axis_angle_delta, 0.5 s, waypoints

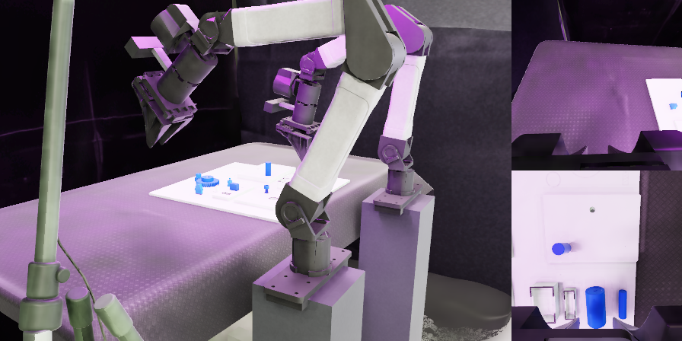R 247 -248 72, 22 -1 -98, -1 -100 1, 45. L 311 266 199, 75 -1 -67, 0 -100 1, 28. Camera -328 951 382, 51 -82 -25, -85 -53 0

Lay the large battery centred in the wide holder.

right position: -0.2 0.0 -3.4; rotation: 0.07 0.85 0.52 5.2; gripper: 4.5
left gripper: 2.8
